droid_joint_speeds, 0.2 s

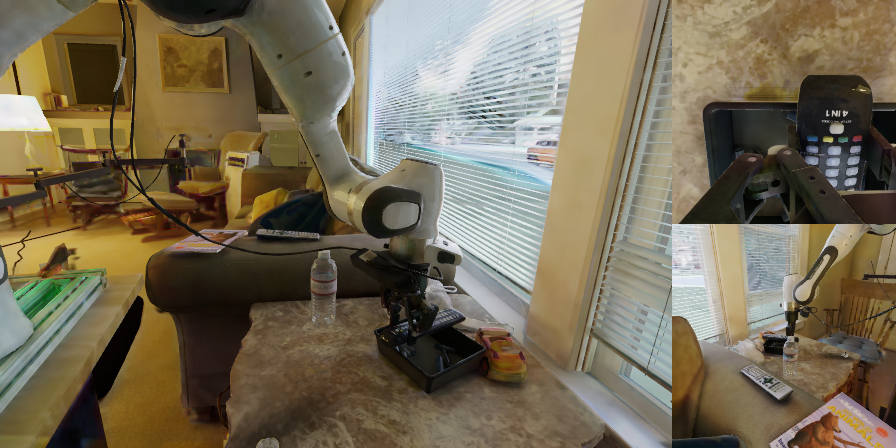R joints -2 55 8 -94 -12 148 -5, 654 65 82, -2 1 -100, -32 95 1, 49. Camera 366 -473 483, 24 93 -28, 97 -25 2

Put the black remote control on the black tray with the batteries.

[0.00, 0.05, -0.01, 0.02, -0.01, 0.03, 0.00, 0.89]
